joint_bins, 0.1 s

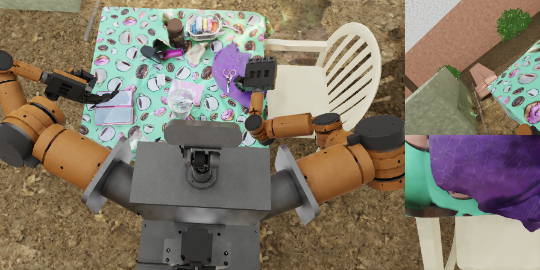R joints 136 -91 -1 53 -34 -91 -79, 529 -215 13, 9 -14 -99, -75 64 -15, 30, tips -97 -80 143, -91 -107 144, -66 -124 145, -37 -90 43, -19 -109 35. L joints -70 -55 -154 95 -110 -125 -16, 431 509 146, 94 0 -35, 1 -100 3, 151, tips -94 46 167, -183 207 115, -160 232 111, -37 91 42, -19 109 34. Camera -300 -7 1375, 37 1 -93, 6 -100 1

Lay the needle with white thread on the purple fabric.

129 126 130 128 130 126 127 66 128 128 128 126 126 128 124 122 130 128 128 128 128 128 128 128 128 128 128 128 128 128 255 128 128 128 128 128 128 128 128 128 128 128 128 128 128 128
